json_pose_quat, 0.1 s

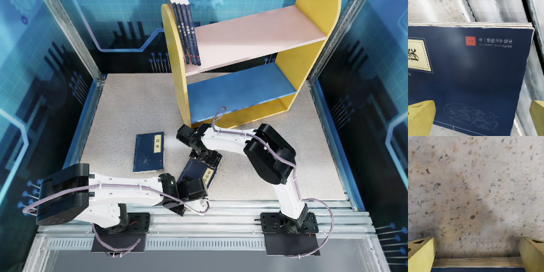R 255 -5 13, 15 -9 -99, -45 -89 1, 69. L 99 73 31, 27 -12 -96, -86 42 -29, 80. Camera -114 0 849, 50 0 -86, 0 -100 -1
{"right": {"position": [0.255, -0.005, 0.013], "rotation": [0.026, 0.970, -0.228, 0.082], "gripper": 0.069}, "left": {"position": [0.099, 0.073, 0.031], "rotation": [0.083, -0.522, 0.840, -0.123], "gripper": 0.080}}

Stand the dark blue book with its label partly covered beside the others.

{"right": {"rotation": [0.026, 0.970, -0.226, 0.082]}, "left": {"position": [0.099, 0.073, 0.029], "rotation": [0.081, -0.521, 0.841, -0.124]}}
